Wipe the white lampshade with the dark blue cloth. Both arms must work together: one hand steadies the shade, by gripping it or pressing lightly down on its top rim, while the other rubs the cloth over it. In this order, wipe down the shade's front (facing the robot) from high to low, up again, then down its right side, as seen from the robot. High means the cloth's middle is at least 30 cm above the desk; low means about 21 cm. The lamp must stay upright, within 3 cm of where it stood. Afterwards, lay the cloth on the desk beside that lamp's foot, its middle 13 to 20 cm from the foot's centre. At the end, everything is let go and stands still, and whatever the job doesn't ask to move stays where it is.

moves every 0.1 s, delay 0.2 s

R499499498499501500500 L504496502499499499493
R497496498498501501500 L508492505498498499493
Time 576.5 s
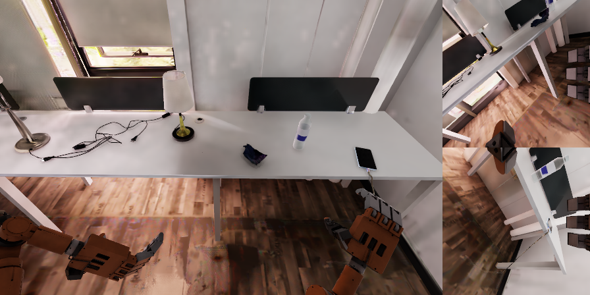C540 R614686357486580558401493487114e610646242 L403694343470524592595501531121e391644250 E500541

R496494496495502501500 L515484509497497497500
R495492493492503500500 L521478511495495496500
R493489489490504500500 L530468516493493494500
R493487486488505501500 L536462519492491492500
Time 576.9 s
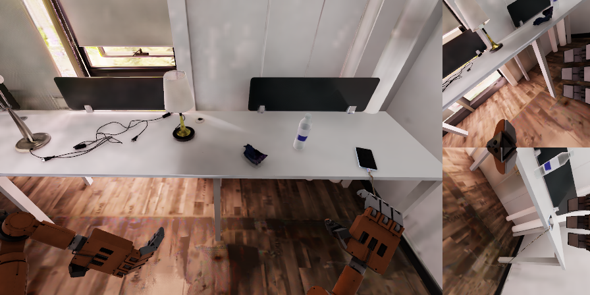C540 R613685355491585551401494492114e611646237 L408689345465532588593499537115e396643255 E500541

R492485484486506501500 L542455522490490491500
R491484483484507500500 L547451523489489490500
R490483482484507500500 L548448526489488490500
R489483483485506501500 L548449525489488490500
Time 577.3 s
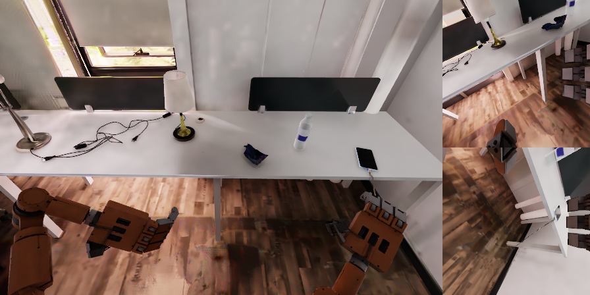C540 R612680347498595532400497504114e611645228 L425672353458551575585495552115e409638269 E500541

R490485484486506501500 L548449525489488490500
R491486486487506501500 L547449524489488489500
R492488489490505501500 L547449525489488489500e522472526
R493489492492504501500 L547449524489488490500e515473523
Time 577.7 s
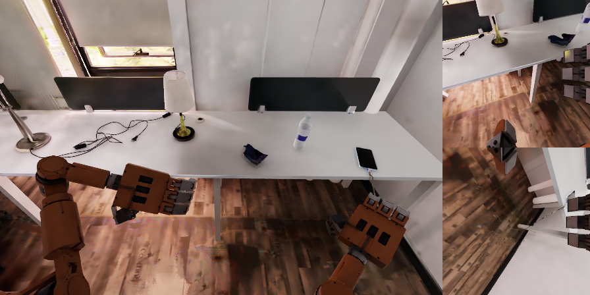C540 R609674339502600509401501514114e604645224 L445652362455570555573494568115e424627283 E500541

R495492496495503501500 L546449525489488490500
R496494499498501502500 L547449524489488490500
R498497500 L547449523489488491500e515470518
R499497502 L547449523488487491500e509472517
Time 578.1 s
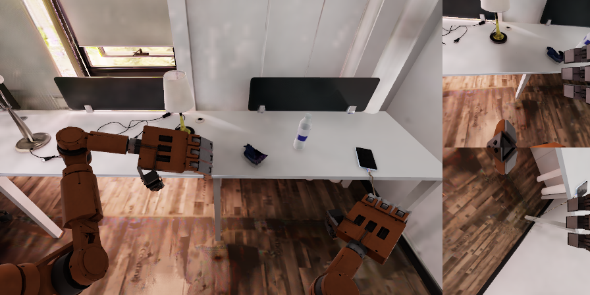C540 R607672336502600499402502518114e599645224 L464632371459586532558498581115e433614293 E500541

R499498502 L546449525489487490500
R499498502 L546449524489488490500
R499498502 L546449522489488490500
R500498502 L546450523489487491500e505469513
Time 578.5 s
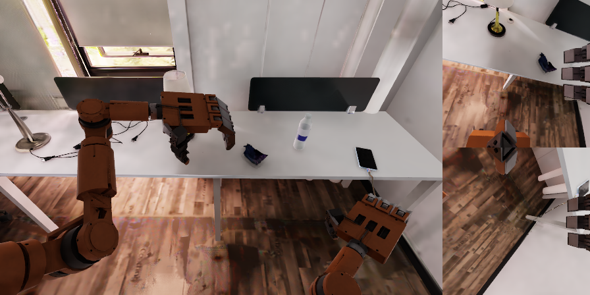C540 R607671336502600499402502518114e598645224 L484612380469595506543508590115e439602299 E500541

R499499502 L542454521490488492500e499473513
R499499501 L536459520491490492500
L529466517493492494500
L524472513494493496500
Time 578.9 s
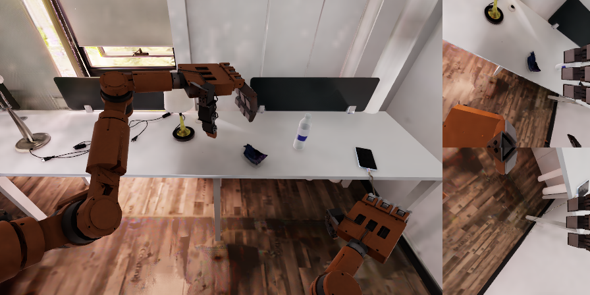C540 R607671336501600499402501518114e598645224 L501594388483597485528519594115e442590303 E500541

L516481508497495497500e493490507
L510487506499497498500e490497506
L504493504
L501498502
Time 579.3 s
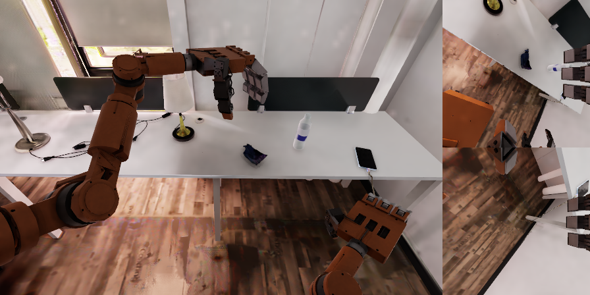C540 R607671336501600499402501518114e598645224 L509585391491597477523524594115e442583306 E500541

L500498501
hold
hold
hold
B504502501
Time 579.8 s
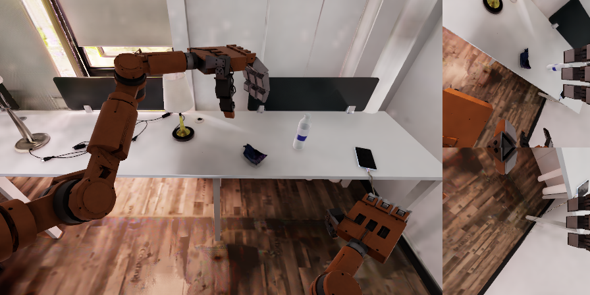C540 R607671336501600499402501518114e598645224 L509585392491597477523525594115e441583307 E500541

B509504502
B514505503
B517507503
B519507504
B519508504
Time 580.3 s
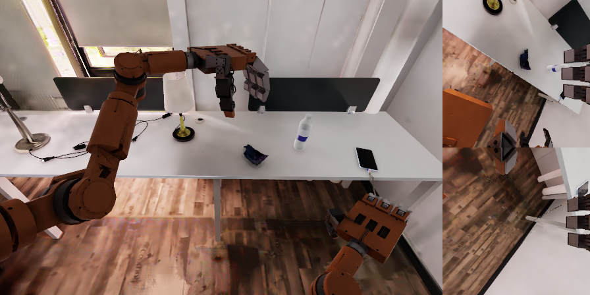C541 R607664338501600499402501518114e598638225 L510578393490597477523524594115e441576308 E500541

B519508504
B519508504
B519508505
B519508505
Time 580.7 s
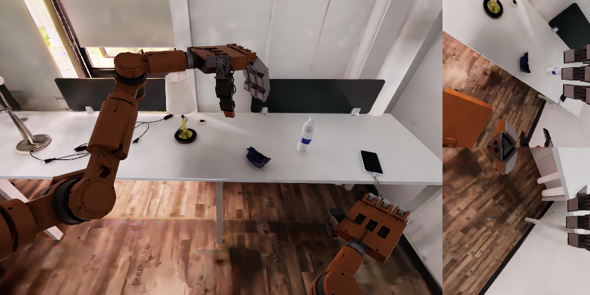C541 R604669338501600499402501518114e595643225 L507582394490597477523524594115e438581309 E500541

B519508504
B519508504
B519508504
B519507505
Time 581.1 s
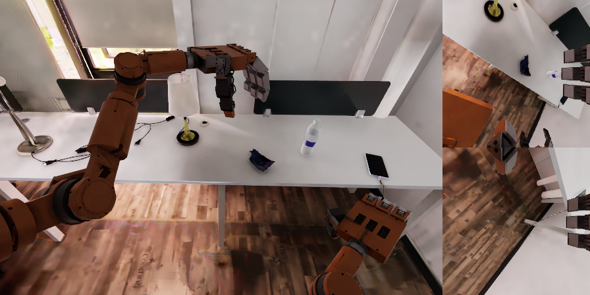C541 R608667338501600499401501517114e601641225 L510581392491597477522524595115e443579306 E500541

B519507505
B519507505
B519508504
B519508504
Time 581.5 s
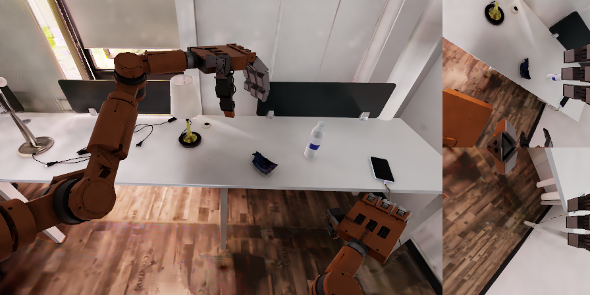C541 R604670332501600499402501519114e595644220 L508583389490597477523524594115e438582304 E500541

B519508504
B519508505
B519508505
B519508505
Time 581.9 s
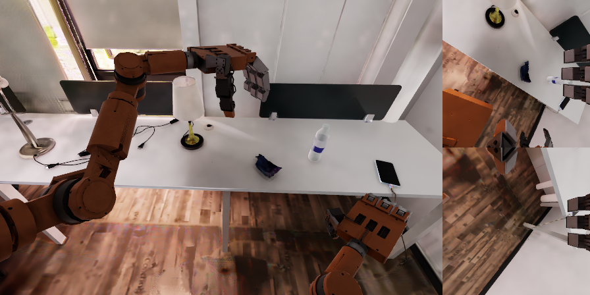C541 R604666336501600499402501519114e595640224 L508579393490597477524524594115e438578308 E500541

B519508505
B519508504
B519508504
B519508504
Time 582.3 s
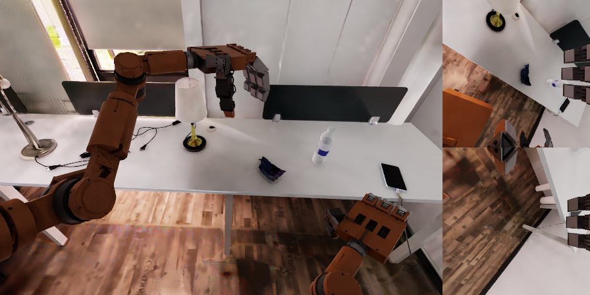C541 R605669332501600499402501519114e596643219 L508582388490597477523524594115e439581303 E500541

B518508504
B518507504
B518507505
B519507505
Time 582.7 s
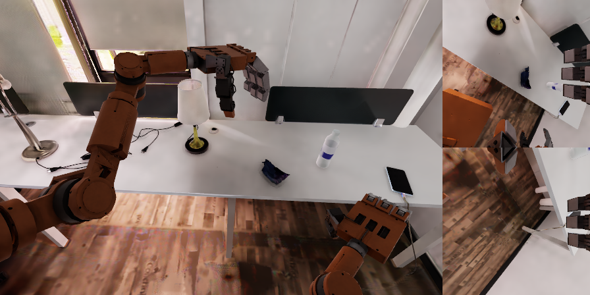C541 R605666338501600499402501518114e598640226 L508579393491597477522524595115e440578307 E500541

B519508504
B519508504
B519508504
B519508505
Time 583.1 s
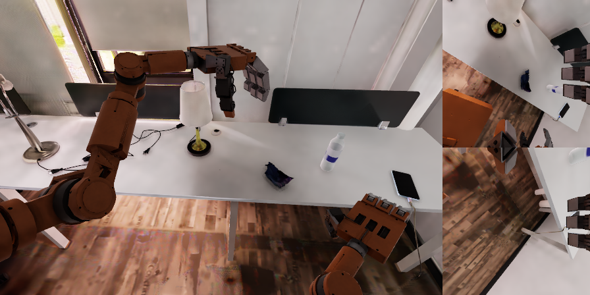C541 R604666336501600499402501518114e596640223 L507580392490597477523524594115e438578306 E500541

B519508505
B519508505
B519508505
B519508504
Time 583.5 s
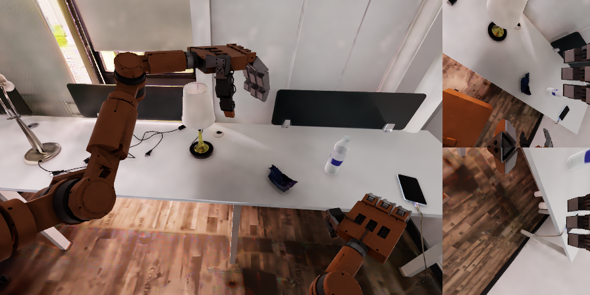C541 R606664334501600499402501518114e597638222 L509578390490597477523524594115e440576305 E500541

B519507504
B519507504
B519507504
B519508505
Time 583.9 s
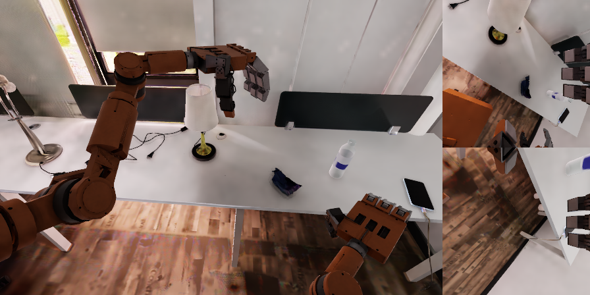C541 R607665341501600499402501519114e598639229 L510579397490597477523524594115e441577312 E500541

B519508505
B519508504
B519508505
B519508504
